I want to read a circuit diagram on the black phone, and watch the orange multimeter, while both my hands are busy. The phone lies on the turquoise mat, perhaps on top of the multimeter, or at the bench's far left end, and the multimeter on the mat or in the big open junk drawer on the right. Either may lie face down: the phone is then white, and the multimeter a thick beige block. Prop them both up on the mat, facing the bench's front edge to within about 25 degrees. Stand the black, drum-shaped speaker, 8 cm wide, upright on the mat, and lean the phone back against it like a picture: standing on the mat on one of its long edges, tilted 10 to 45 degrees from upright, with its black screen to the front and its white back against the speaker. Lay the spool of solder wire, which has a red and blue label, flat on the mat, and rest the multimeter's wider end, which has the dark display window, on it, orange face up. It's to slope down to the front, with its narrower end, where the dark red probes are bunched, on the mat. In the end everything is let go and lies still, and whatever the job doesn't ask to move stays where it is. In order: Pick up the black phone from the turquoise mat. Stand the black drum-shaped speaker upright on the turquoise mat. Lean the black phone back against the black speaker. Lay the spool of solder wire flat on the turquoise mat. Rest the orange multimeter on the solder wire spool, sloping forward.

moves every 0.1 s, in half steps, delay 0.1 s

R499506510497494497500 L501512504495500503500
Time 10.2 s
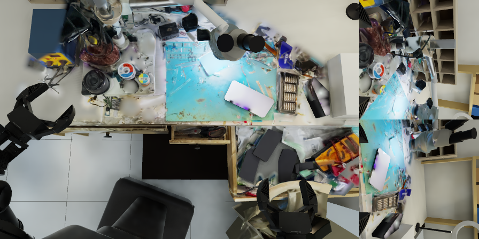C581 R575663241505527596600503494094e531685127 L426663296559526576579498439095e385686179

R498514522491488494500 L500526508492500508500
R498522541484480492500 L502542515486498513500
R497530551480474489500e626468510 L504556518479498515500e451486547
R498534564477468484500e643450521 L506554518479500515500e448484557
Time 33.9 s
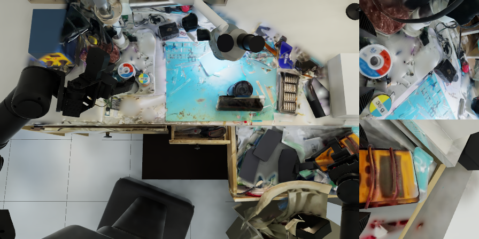C581 R665729257552580531555497417094e591641175 L458698322536574556584500446075e370660245

R510516503 L508516510
R504508499 L503506503
R501502498500500500460 L499502502499500502460
R498502499499500502460 L499502502499500502460
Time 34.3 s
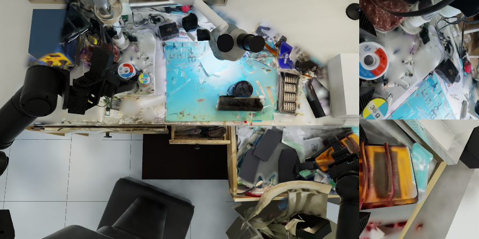C581 R667731257552580531555497416092e590643180 L460700324536575556584500446072e373661246

R498502499499500502460 L500502500500500500460
R499502498500500500460 L500502500500500500460
R499502498500500500460 L498502499500500500460
R498502499500500500460 L498502499500500500460
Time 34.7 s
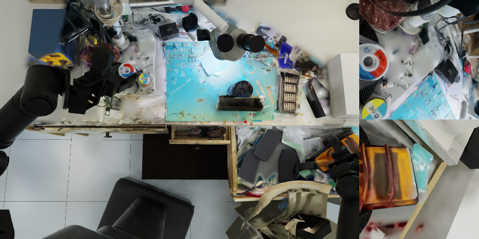C581 R667731257552580531555498416087e590643179 L460700324536574556584500446057e373661246

hold
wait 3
R497480497 L499478496
R495458495 L500456494
R497428495 L507426496
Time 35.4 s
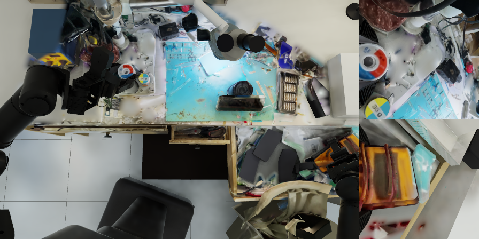C581 R666730256551580530555497416086e590641177 L459699323536576555584500446057e373661247

R496414499 L513410499
R495410503 L553430512502494499490
R492414500504498501460 L589456523502490499490
R485414500502496501460 L615490526501492498490
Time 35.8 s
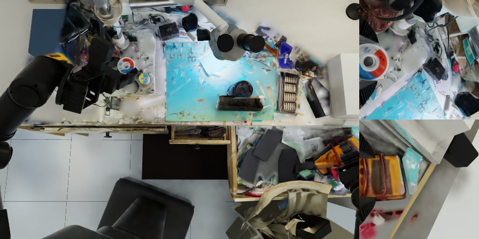C581 R665716254551580530554497416053e594635169 L465687323533575557586501449057e378659252

R481412501502496499460 L613504536501490498490
R500500500500500500463 L500500500500500500490
R500500500500500500478 L500500500500500500490
R493498494498500501493 L501498519503494503490
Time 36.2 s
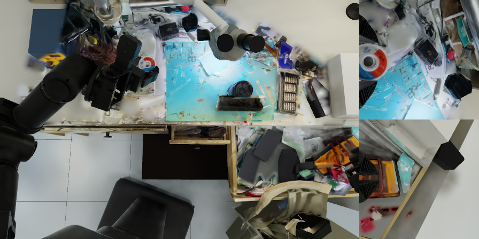C581 R663707254551580531555497417004e595630165 L477688326531576558588500452057e392661257

R501476502 L536498497
R501492502 L500492506
R501494502 L501492504
R501494502 L501492502
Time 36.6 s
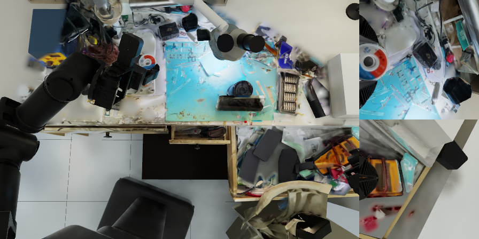C581 R662706253551581530555496417000e595630164 L479688327531576558588501453057e393661258

R501494502 L501494502
R501494502 L501494502
L502496501
hold
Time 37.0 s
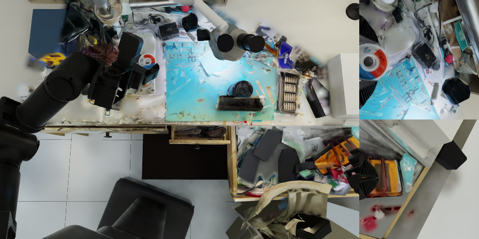C581 R662706253551580531555497417000e595630164 L479688327530575558588501453057e394661258

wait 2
R497508497500500500516 L520504511501498498490
R491516494500500500516 L540508523501496498490
R488522491498502499529 L566518534498494499490
R488524489498502499521 L581524546498492499490
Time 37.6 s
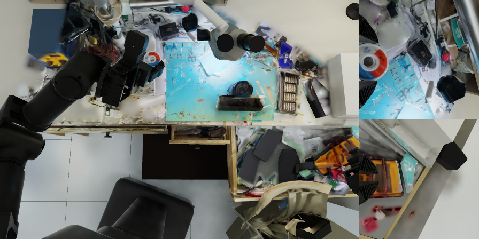C581 R662707253551580531555497417014e595630163 L484689330530575559589500455057e399661259

R488524489498500499530 L589538548498492499490
R491524487498500499522 L583550546500490500490
R488524489500502500530 L570560539500492500490
R488526489500502500521 L560566532500494500490
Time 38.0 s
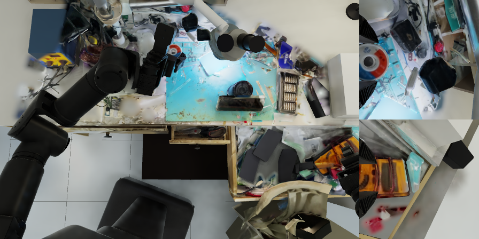C581 R660710251552580530554497416046e595631162 L502696340527575561592499461057e416660262

R488526489498502499530 L530562520
R488526489498502499521 L511558505
R488524489498500499529 L498544501
R489524487498500499520 L499536498
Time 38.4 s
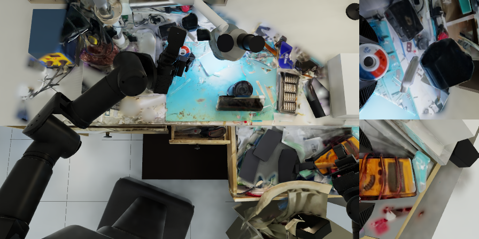C581 R658714250552580530553497415077e595632161 L508707344526574562593499463057e423660262

R494516492498500499513 L501518498
R497510495498500501506 L499510498
R499504498 L501504498498500499520
L500504500500500500520
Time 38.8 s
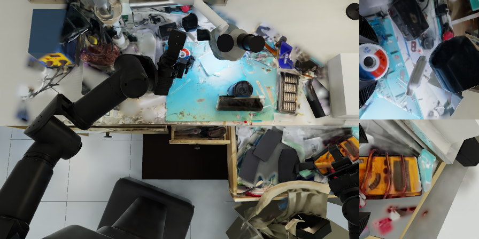C581 R657717249552580529553496415094e595632160 L508710344526575562593499463058e423661261

L500502500500500500518
L498502499499500502509
L499504498
hold
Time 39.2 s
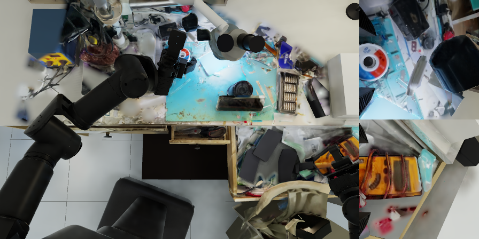C581 R657717249552580529553496415094e595633161 L508710343525575561593499463076e423661261

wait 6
R513520505
R526540513
R529552514501500498500
R534552513
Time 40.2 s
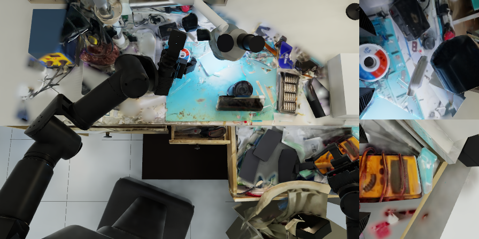C581 R660723251552580530554497416094e594636166 L508711343525575561593499463076e424661261

R530546510
R525536507
R523528508
R521528507
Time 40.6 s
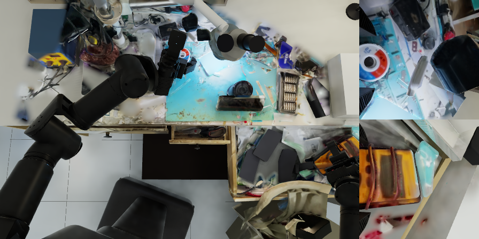C581 R665730254552580530554496416094e592641173 L508711343525575561593499463076e424661261

R512516503
R507504498
R502500499500500500460
R500500500500500500460
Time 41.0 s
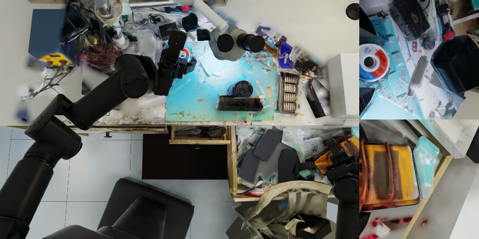C581 R667733254553580530553496415092e590643177 L508711343525575561593499463076e424661261

R500500500500500500460
R498500499499500502460
R498498499500500500460
R498498501502498501460
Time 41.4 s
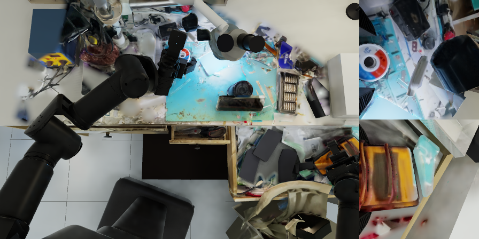C581 R667733254553580529553496415088e590642177 L508711343525575561593499463076e424661261

R497480503
R498462501
R499452504
R502450507502500501460
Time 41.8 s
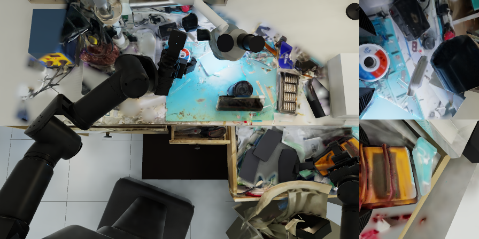C581 R666728253552580529554496416086e592640175 L508711343525575561593499463076e424661261

R502466507502500501460
R504482507502500499460
R503492505
R503492503
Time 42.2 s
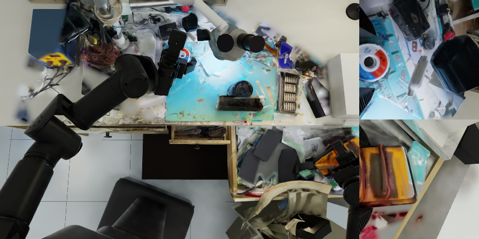C581 R666725254552580529554496416085e592639173 L508711343525575561593499463076e424661261

R503492503
R503492503
R503494503
R503496503
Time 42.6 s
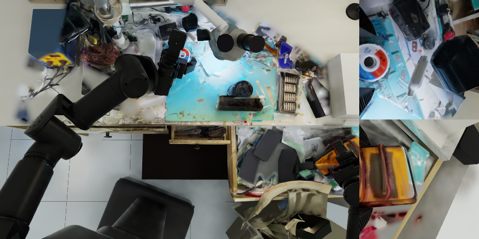C581 R666725254552580530554496416085e592638173 L508711343525575561593499463076e424661261

hold
hold
hold
hold
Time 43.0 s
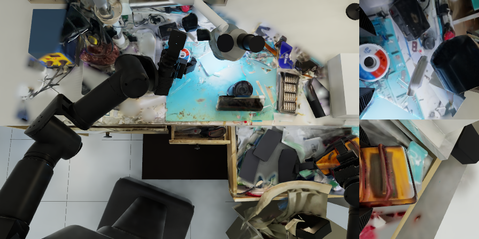C581 R667724254552580530554496416085e592639173 L508711343525575561593499463076e424661261

R498510499
R498518499
R499524498
R499526496
R499520496
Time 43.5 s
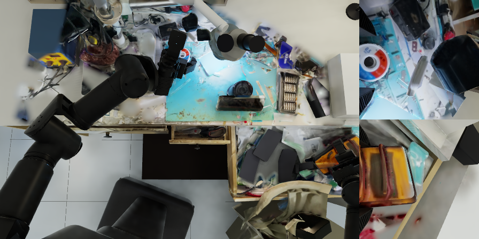C581 R667727255552580531554497416085e592640174 L508711343525575561593499463076e424661261

R498514493
R498510493498500499514
R498508493498500499510
R498508493498500501508
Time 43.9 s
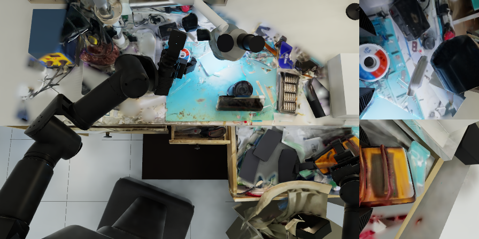C581 R667728255553579531553497416089e592640175 L508711343525575561593499463076e424661261

R498508493498500501505
R499506496
R496504499
R498504499
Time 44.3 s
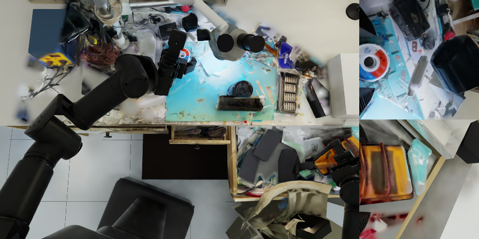C581 R667728254552580530553497416094e592640175 L508711343525575561593499463076e424661261

R498502499
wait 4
R502508501
R501514502
R501520502500498500500
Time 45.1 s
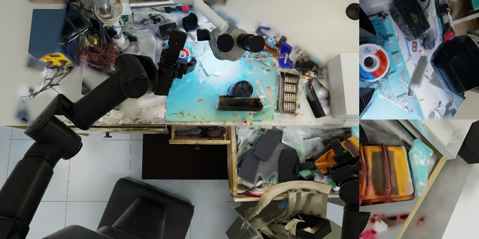C581 R667729254552580530554497416094e591641175 L508711343525575561593499463076e424661261

R503518503
R504518501502498501500
R503516503
R504510499
